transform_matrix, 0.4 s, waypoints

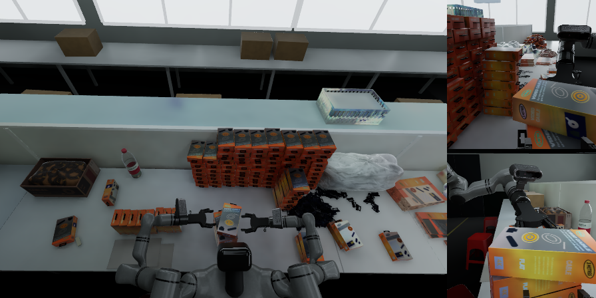R 302 -88 273, 12 93 -34, 99 -13 0, 66. L 325 82 299, 17 -91 -38, -98 -19 -1, 66. Camera -101 65 1353, 65 -4 -76, -4 -100 3
right matrix: 0.043 0.992 0.120 0.302 0.335 -0.127 0.934 -0.088 0.941 -0.001 -0.338 0.273; gripper: 0.066
left matrix: 0.065 -0.982 0.175 0.325 -0.372 -0.186 -0.909 0.082 0.926 -0.006 -0.378 0.299; gripper: 0.066

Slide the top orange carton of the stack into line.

right matrix: 0.098 0.963 0.250 0.289 0.358 -0.269 0.894 -0.074 0.928 0.002 -0.372 0.301
left matrix: 0.061 -0.985 0.162 0.353 -0.354 -0.173 -0.919 0.058 0.933 -0.001 -0.359 0.301
